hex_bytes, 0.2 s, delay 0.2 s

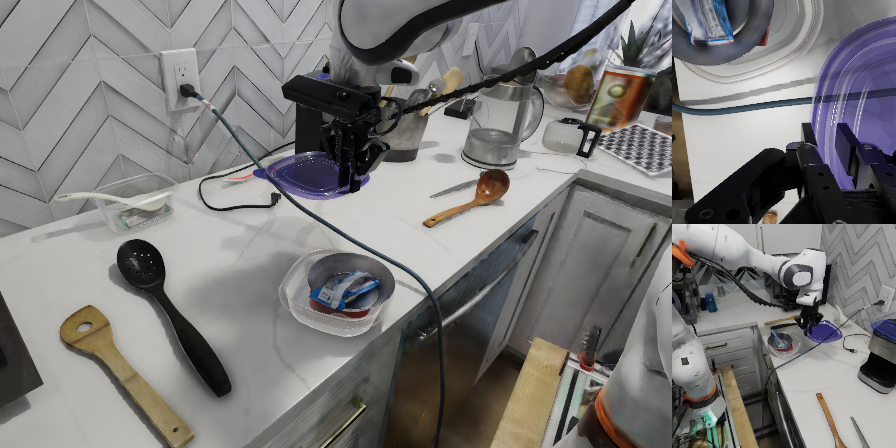R 43 317 641, 0 100 0, -73 0 68, 21. Camera 476, 3 53 85, 100 -6 0

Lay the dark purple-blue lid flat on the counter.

9548537EF80080D839FF9
